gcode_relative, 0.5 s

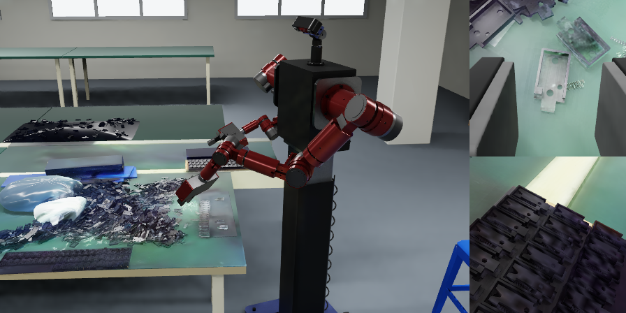R 280 -428 94, 91 2 -41, 14 -95 28, 78. L 552 38 69, 35 -54 -76, -84 -54 0, 25. Camera 953 1674 855, -33 -88 -34, -94 35 0

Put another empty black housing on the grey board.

T2 G91 G1 X3.0 Y-4.7 Z-9.1 A0.0 B0.0 C0.0 S25.6
